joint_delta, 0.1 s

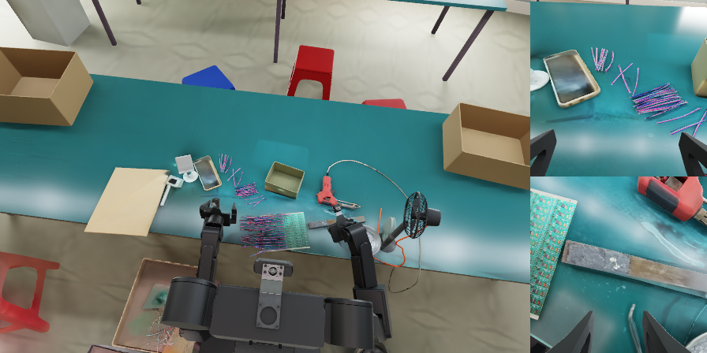R joints -8 27 4 -109 -37 13 85, 399 -244 79, 42 25 -87, 47 -88 -3, 39. L joints -2 -4 2 114 6 0 -43, 438 225 116, 93 -2 -37, -1 -100 2, 99. Camera -102 18 1269, 52 3 -86, 10 -99 2

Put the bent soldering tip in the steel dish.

R430597630557437505550489
